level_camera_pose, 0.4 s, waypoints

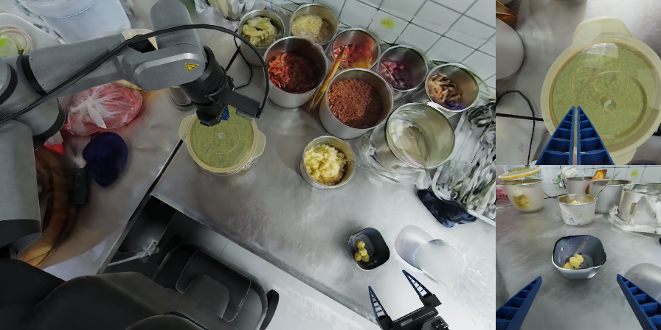R 376 771 -145, -36 36 86, 92 0 39, 100. L -59 648 280, 23 97 -4, -37 5 -93, 3. Camera 839, 0 97 23, 100 0 0
R594693214464536586592500539100 L485662320523597496463505407003

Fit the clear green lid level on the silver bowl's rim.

R594693214463536586592500539101 L486666320520598495463503407000
